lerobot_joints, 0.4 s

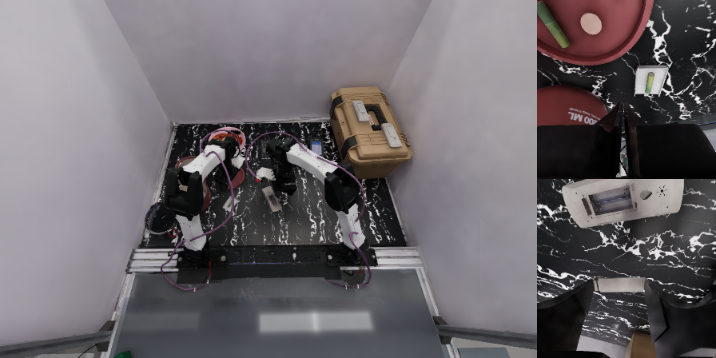R joints 40 122 106 -78 -13 -60, 287 -55 78, -19 12 -97, 97 19 -17, 61. L joints -17 108 83 -68 -1 15, 291 228 70, -4 2 -100, -52 -85 0, 2. Camera -179 32 952, 50 0 -86, -1 -100 0
{"right_j1.pos": 40.2, "right_j2.pos": 121.9, "right_j3.pos": 106.1, "right_j4.pos": -77.6, "right_j5.pos": -13.1, "right_j6.pos": -60.2, "right_grip.pos": 66, "left_j1.pos": -17.1, "left_j2.pos": 108.0, "left_j3.pos": 82.8, "left_j4.pos": -67.8, "left_j5.pos": -0.9, "left_j6.pos": 15.0, "left_grip.pos": 2}

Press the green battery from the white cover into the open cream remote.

{"right_j1.pos": 29.2, "right_j2.pos": 116.3, "right_j3.pos": 99.3, "right_j4.pos": -72.0, "right_j5.pos": -10.4, "right_j6.pos": -56.9, "right_grip.pos": 60, "left_j1.pos": -23.5, "left_j2.pos": 105.7, "left_j3.pos": 75.8, "left_j4.pos": -63.5, "left_j5.pos": -0.8, "left_j6.pos": 8.5, "left_grip.pos": 23}
